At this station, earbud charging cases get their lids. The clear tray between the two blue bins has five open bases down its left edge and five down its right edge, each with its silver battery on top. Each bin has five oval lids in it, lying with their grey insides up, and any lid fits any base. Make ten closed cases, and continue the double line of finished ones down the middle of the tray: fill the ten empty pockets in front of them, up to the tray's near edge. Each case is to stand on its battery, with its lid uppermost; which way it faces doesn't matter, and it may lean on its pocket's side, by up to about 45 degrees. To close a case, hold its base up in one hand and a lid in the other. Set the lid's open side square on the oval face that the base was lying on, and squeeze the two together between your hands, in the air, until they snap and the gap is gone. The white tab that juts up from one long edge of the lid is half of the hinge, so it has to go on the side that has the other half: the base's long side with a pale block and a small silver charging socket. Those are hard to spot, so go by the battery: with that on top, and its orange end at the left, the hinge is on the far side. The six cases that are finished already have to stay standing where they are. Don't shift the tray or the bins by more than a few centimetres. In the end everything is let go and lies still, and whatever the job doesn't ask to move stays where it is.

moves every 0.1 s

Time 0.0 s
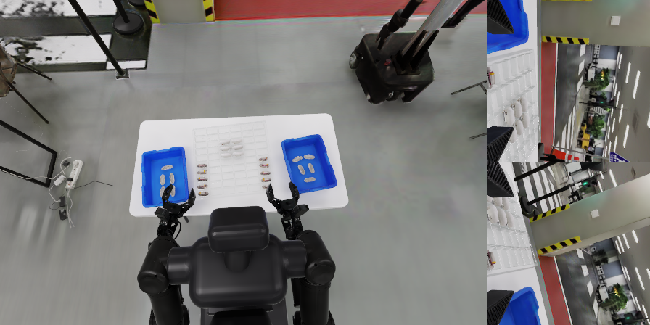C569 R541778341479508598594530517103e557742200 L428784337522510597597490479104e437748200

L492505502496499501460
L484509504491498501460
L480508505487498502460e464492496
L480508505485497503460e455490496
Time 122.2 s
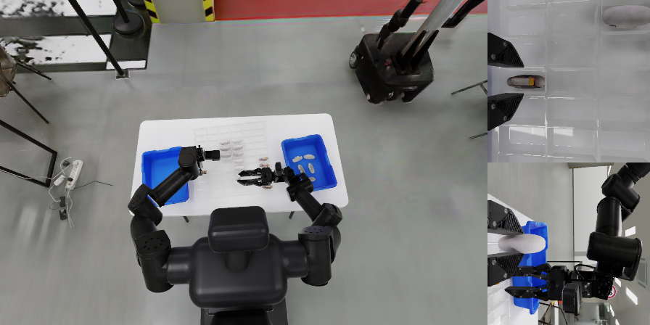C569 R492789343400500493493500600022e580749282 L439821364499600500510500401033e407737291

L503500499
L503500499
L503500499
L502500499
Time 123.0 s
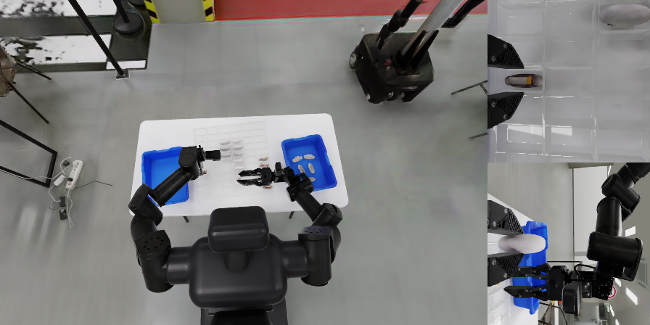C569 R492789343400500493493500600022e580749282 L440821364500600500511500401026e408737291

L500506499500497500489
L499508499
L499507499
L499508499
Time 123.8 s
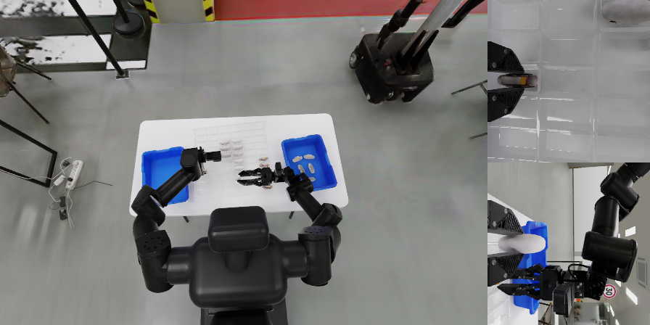C569 R492789343400500493493500600022e580749282 L440825364500600500513500401019e410738291

L499502499
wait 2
L499501500500500500482
L499501500500500500482
L500495501500500500489
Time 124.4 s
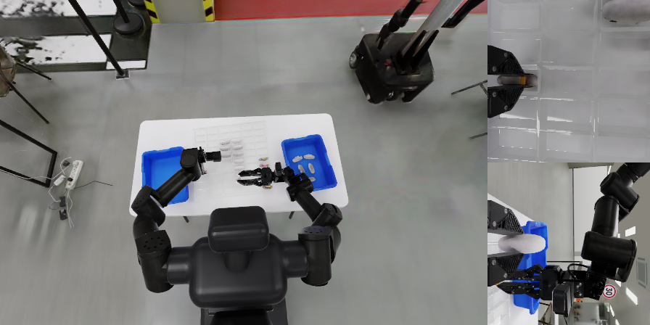C569 R492789343400500493493500600022e580749282 L440825363500600500513500401013e409738291

L500489501500500500489
L500478503501500500489
L501470505
L506463503502501493490
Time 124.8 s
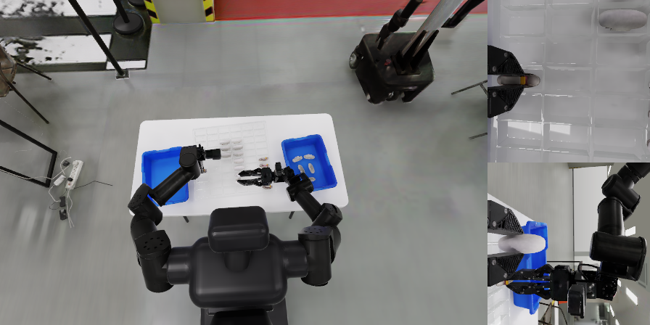C569 R492789343400500493493500600022e580749282 L441816363503600500513499401013e406736291

L510460500502501486490
L512462495502500483490
L517467489502500481490
L517476486502500480490
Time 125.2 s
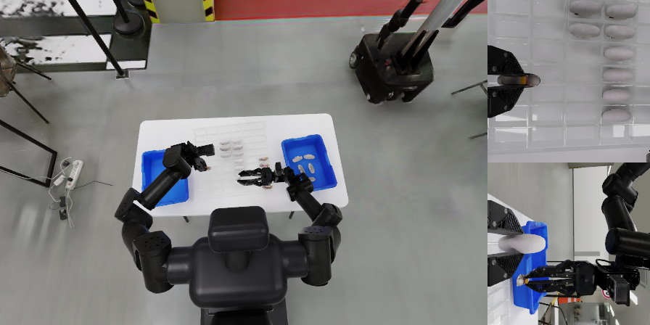C569 R492789343400500493493500600022e580749282 L448802361528596502512499401013e397735284

L514482487502500481490
L514486485502500481490
L514488485502500481490
L514491484502500481490
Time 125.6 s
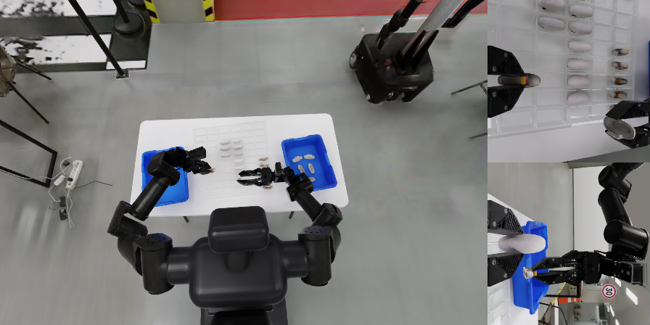C569 R492789343400500493493500600022e580749282 L456796355555584505510499401013e393739273

L515491483502500481490
L515492483501500481490
L515493484501500481490
L516494486501500480490
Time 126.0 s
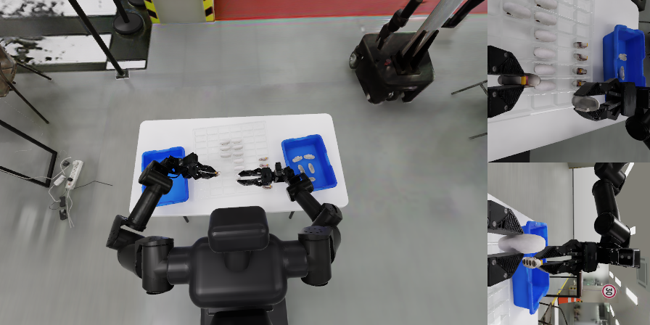C569 R492789343400500493493500600022e580749282 L464791349576564507509500400013e392743263

L518494486501500480490
L519495488501500481490
L520496488501500481490
L520497490501500482490
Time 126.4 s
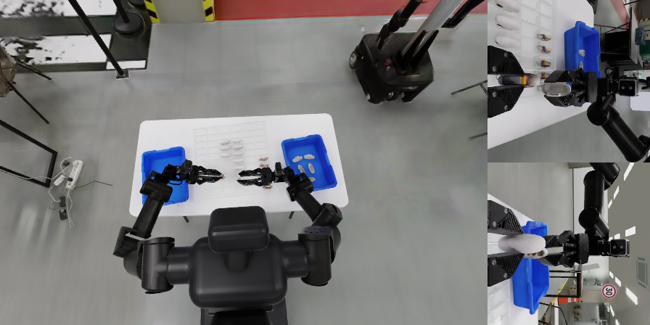C569 R492789343400500493493500600022e580749282 L472788344591540508508501400013e397748257

L518498492500500484490
L514498495500500488490
L512499498500500489490
L510499499501500490490
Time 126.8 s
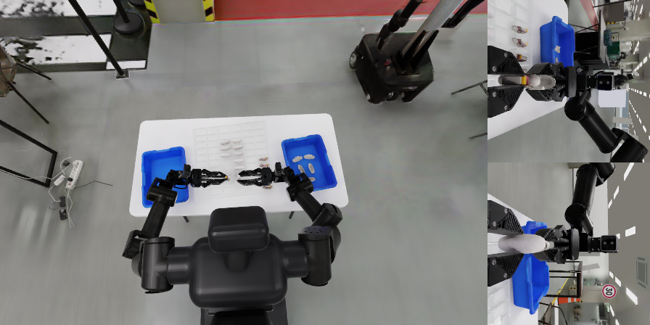C569 R492789343400500493493500600022e580749282 L478787342597522508508500400013e404753256

L509500500500500491490
L508499500500501492490
L506499501501500495490
L506498501501500493490
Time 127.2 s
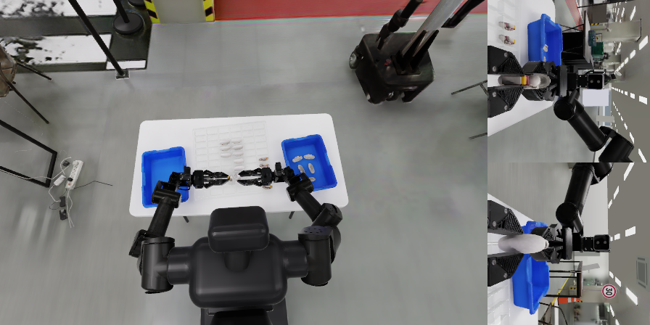C569 R492789343400500493493500600022e580749282 L481787342599511508508500400013e409755258

L507498501501501489490
L507500502501500490490
L504499503501500495490
L501499502
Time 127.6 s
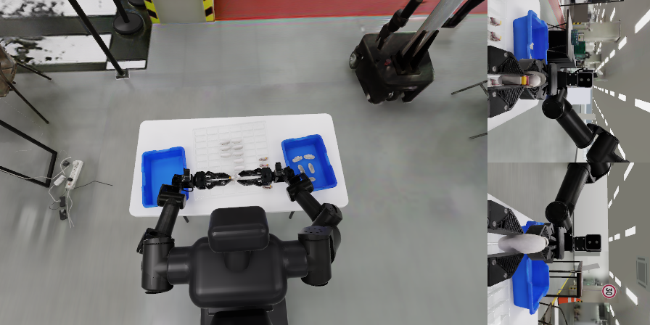C569 R492789343400500493493500600022e580749282 L483787342600501507507500400013e415757260

L500498502
L500498501
L500498501
L500498501
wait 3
L502500500
L504502499
L508502499
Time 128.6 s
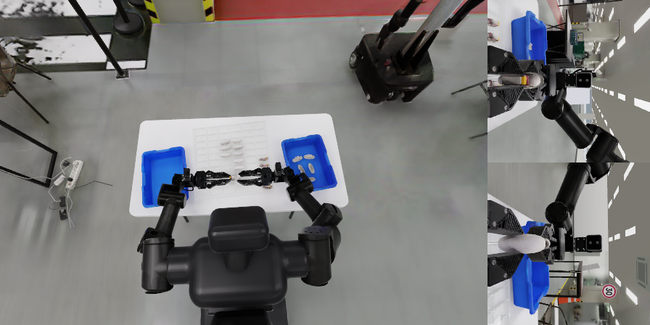C569 R492789343400500493493500600022e580749282 L484787342600500507507501400013e415757261

L509502500
L507501499
R497500499 L506500498
R495499497 L507500497
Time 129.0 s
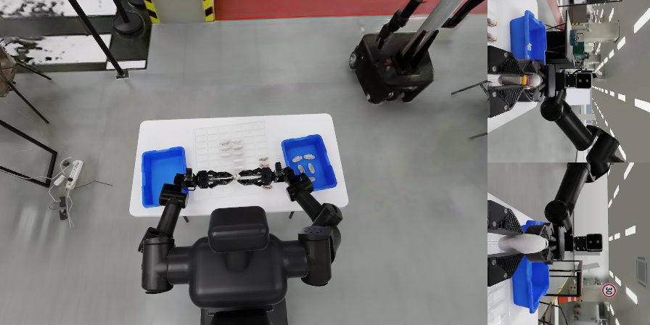C569 R492789343400501494494500600022e580749282 L486786342600500508508501400013e416757261

R493499495 L508501495
R492500494 L509500494
R492500494 L508500494
R494500495 L506500495
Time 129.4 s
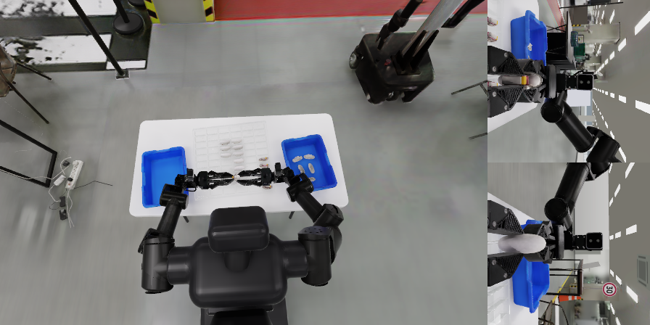C569 R491789343400501494494500600022e581749281 L487787342600501508508501400012e416757260

R494500495 L506500496
R493500496 L506500496
R493500496 L506500496e497499499
R494500496 L506500496e497499499
R494499496 L506500495
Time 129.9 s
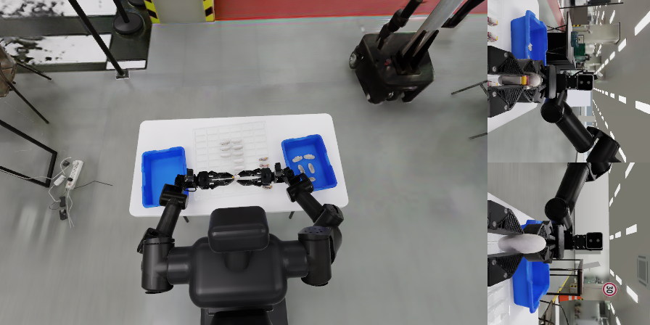C569 R491789343400501494494500600022e581749281 L487787342600501508508501400012e415757260

R493499496 L506500496
R493499496 L506500496
R494499496 L506500496
R494499496 L506500496
R494500496 L506500496
R494500496 L506500496
R495500496 L502500495500501500526
R496500496500499499490 L498500495500501500526
R501503497500499493490 L486500496500501500521
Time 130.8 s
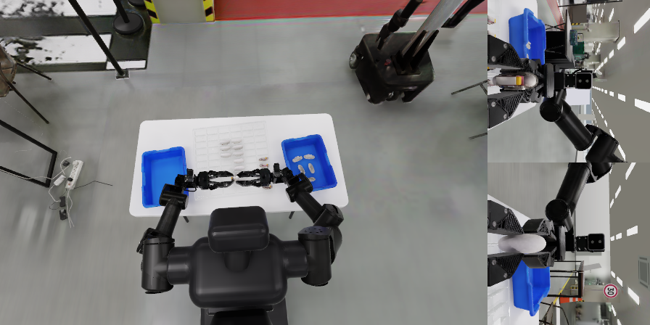C569 R490789342400503493493500600022e583748281 L486786341600500507507501400032e414757259

R511505500501499487490 L473502497499500500508
R516506501502499482490 L468503498
R513504500503499481490 L469504497
R511504498503499481490 L469504497
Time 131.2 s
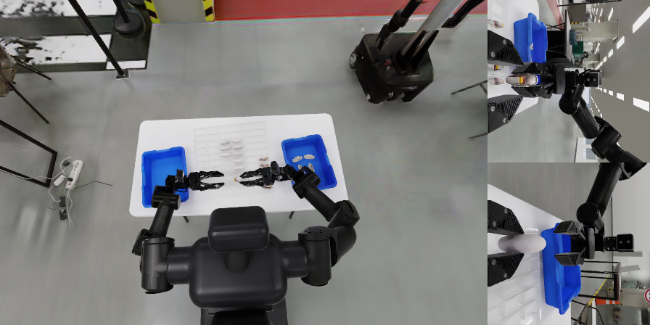C569 R495794342405529493493500600022e595740281 L475786340600500507507501400037e410755259

R509506497502499481490 L469503498
R505508496502499481490 L469503499
R502509496502499481490 L469502499
R500509496502498481490 L473501500
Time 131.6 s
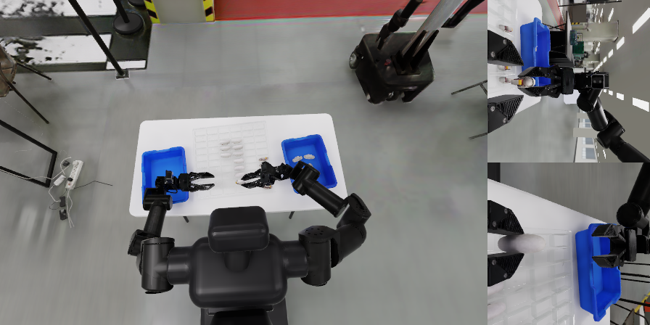C569 R498799340417556494492500600022e601733283 L463786339600500507507500400037e407753259

R500509498503498481490 L478501500
R500509499503499481490 L484501500e489493505
R500509499502499481490 L487502500e489493505
R497508499502499482490 L494504498
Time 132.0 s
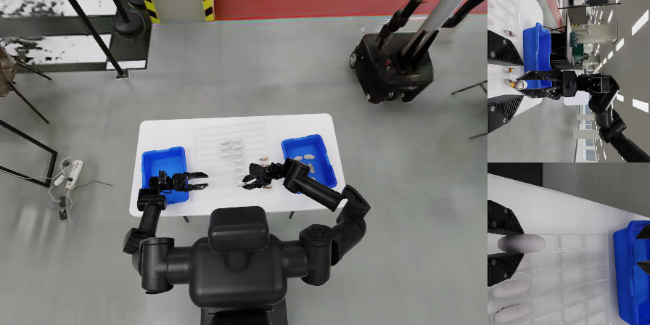C569 R500805340438578496492499600022e599730289 L456786339600500508508501400037e403751261

R494508499502498482490e480505519 L499503499
R495509499502498482490e475505521
R493509499502499483490
R495510499502498482490 Le494496502
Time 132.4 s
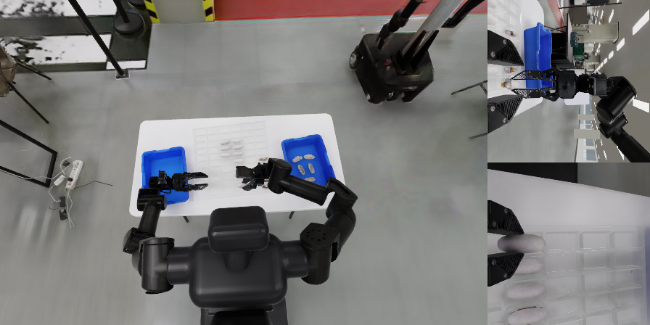C569 R500811340462592498492499600022e589732298 L456786339600500508508501400037e403751261

R495510499501498481490 Le493495502
R496511500501499481490 L500502498
R497512501502499481490
R498513500501498483490
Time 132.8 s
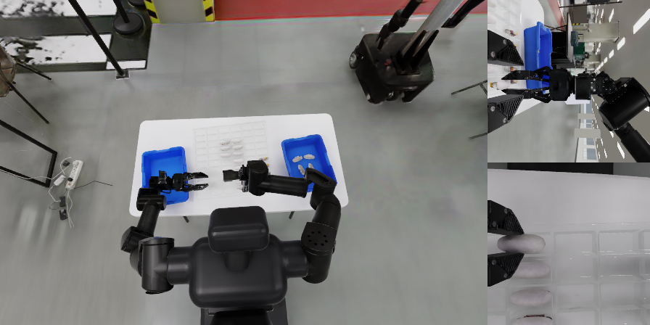C569 R500816339489599499490500600022e574730308 L456786339600500507507501400037e402750261

R499512501501498485490
R500507502501499491490
R498505501501500497490
R500507502 Le494496503
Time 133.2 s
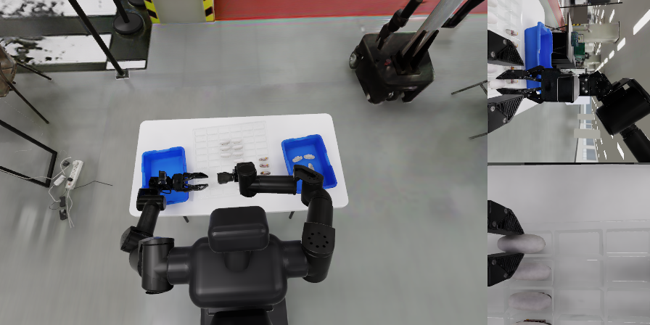C569 R500819340500600501490499599022e566730311 L456786338600500508508500400037e401750261

R498508500500500499490 Le494495504
R498505499
R497505499
R498507500
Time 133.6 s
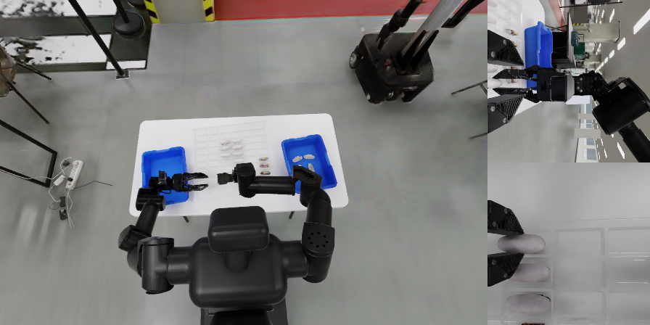C569 R500822340501600501490499599022e565731311 L456786338600500507507500400037e400749262

R498508499
R498505499
R497501499
R497500500
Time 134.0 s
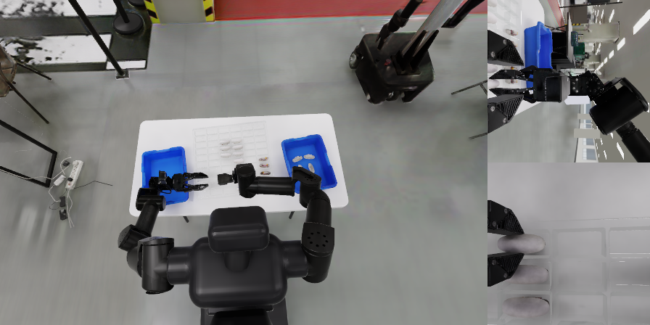C569 R501823340501600501490499599022e564731310 L456786338600500507507500400037e400749262

R498500500
R498500500
R498500500
R498500500
hold
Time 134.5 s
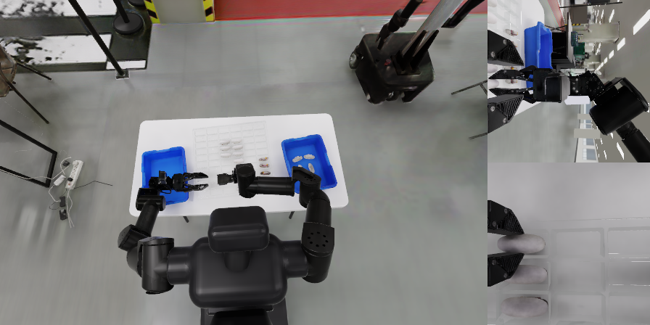C569 R500823340500600501490499599022e564731310 L456786338600500507507500400037e400749262

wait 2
R500500500500500500519
R500499500500500500519
R501490500500500500517
R502480501500500500507
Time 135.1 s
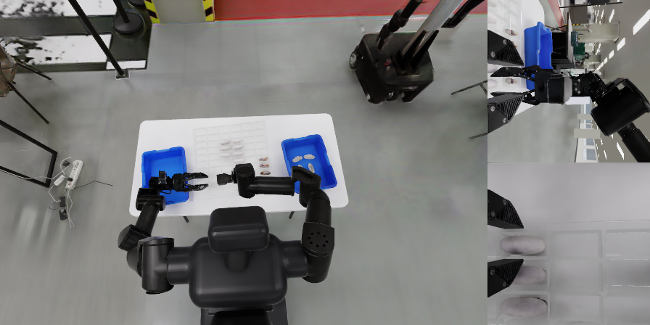C569 R499821339500600501489500599039e565730311 L456786338600500507507500400037e400749262

R513468504
R524461507
R530466509501500499500
R530474509
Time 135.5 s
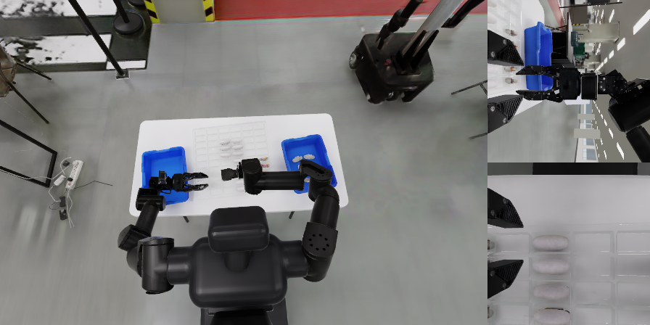C569 R507808341500600501489499599040e573722314 L456786338600500507507500400037e400749262

R534481508
R534484508500499499500
R536487507
R536489507
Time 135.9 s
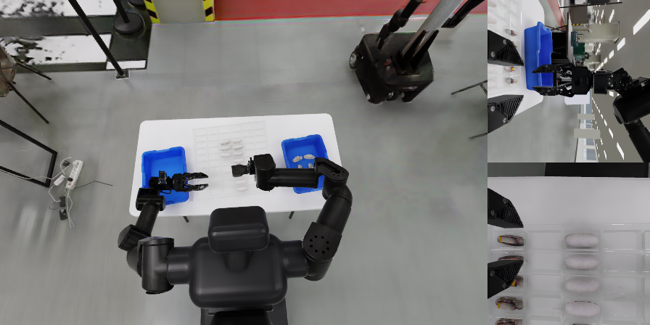C569 R520802344501600501487499599040e584715312 L456786338600500507507500400037e400749262

R537491507
R537492507
R538493507500500499500
R538494507
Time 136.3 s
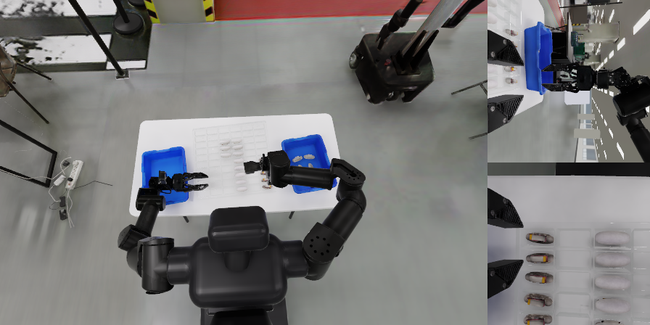C569 R534799347501600501486500599040e595710307 L456786338600500507507500400037e400749262

R538494507
R538494506500500499500
R538495505
R538496505
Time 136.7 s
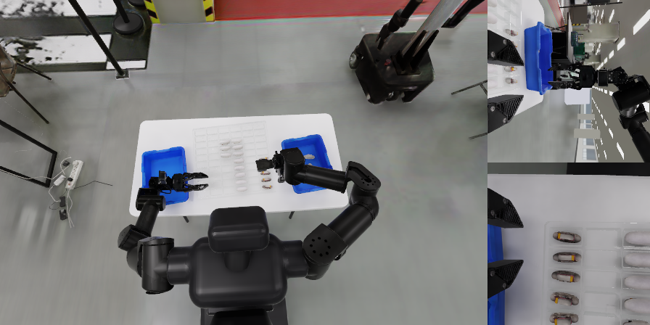C569 R547797349502600501485500599040e604705301 L456786338600500507507500400037e400749262

R540498506
R540499505500501498500
R540500504
R539501503
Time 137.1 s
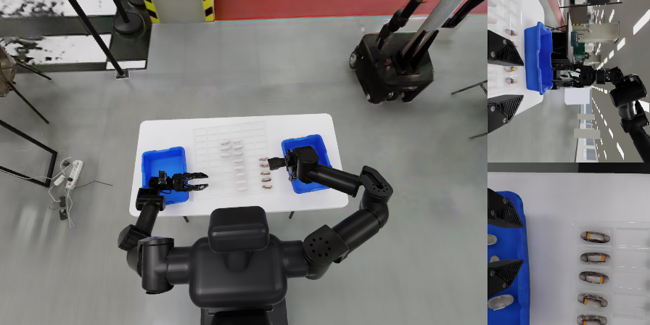C569 R561798351503600501484500599040e610702295 L456786338600500507507500400037e400749262

R540504503
R539507502500501499500
R537513500
R535518499
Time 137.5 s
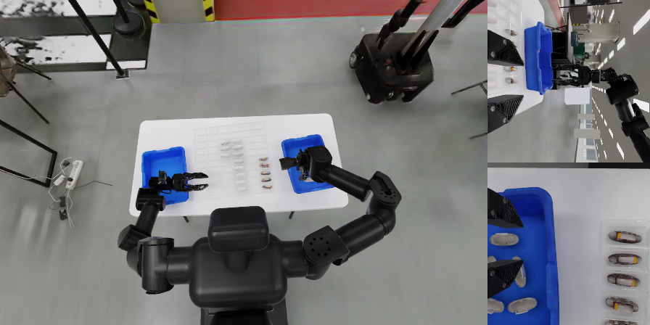C569 R574801353503600501484499599040e614701290 L456786338600500507507500400037e400749262

R531524499499501498500
R527526499
R516517498
R509516498
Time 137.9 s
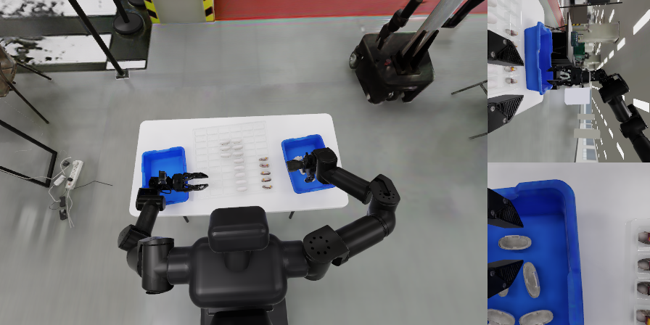C569 R583809354505600501485500599040e615703289 L456786338600500507507500400037e400749262

R507517500500499500500
R508518498
R505511498e499508498
R503509498e499508498
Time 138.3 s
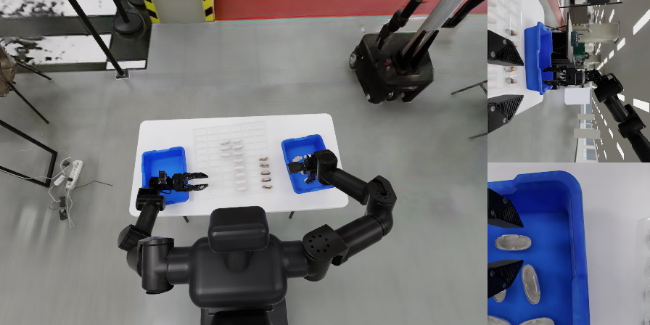C569 R585815353505600501484500599040e614706289 L456786338600500507507500400037e400749262

R502509499
R503509500
R502507500
R501505500
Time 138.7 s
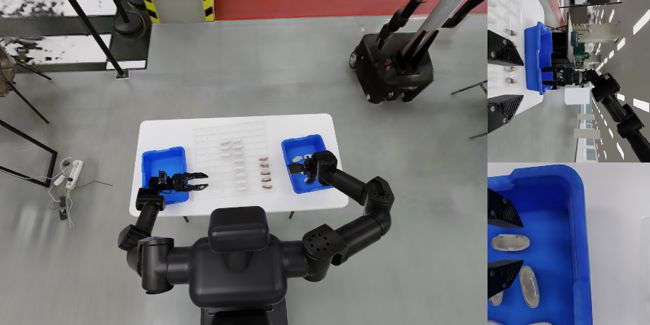C569 R586818353505600501484500599040e613707289 L456786338600500507507500400037e400749262

R501506500
R502507499500499499500
R502507498
R501504499
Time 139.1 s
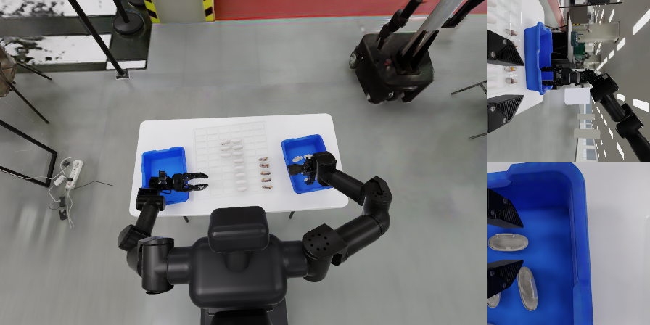C569 R587820353506600501483500599040e613708290 L456786338600500507507500400037e400749262

hold
hold
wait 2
R500505499
R501510498
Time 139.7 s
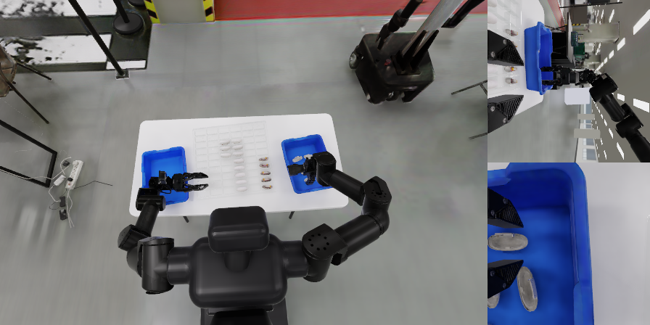C569 R587822354506600501483500599040e612709290 L456786338600500507507500400037e400749262

R501511498
R502509498500499499500
R501505499
R500505499
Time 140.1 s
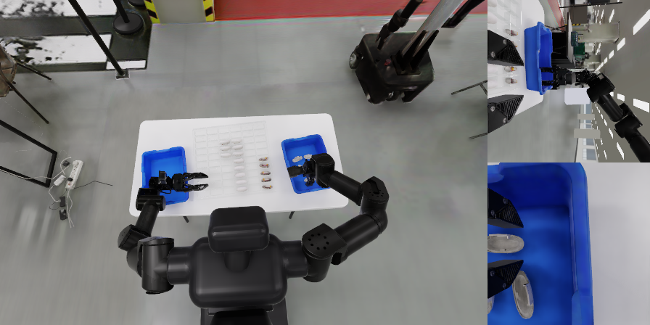C569 R587825353506600501482500598040e611710290 L456786338600500507507500400037e400749262

R501507500
R501508499
R501506499
R500502499
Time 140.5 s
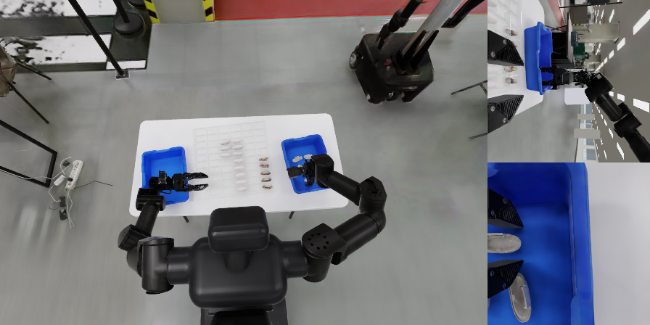C569 R587827353507600501482500598040e611711291 L456786338600500507507500400037e400749262

hold
hold
hold
R500500500500500500473 L508501501500500500514
R500500500500500500473 L516501502500500500514
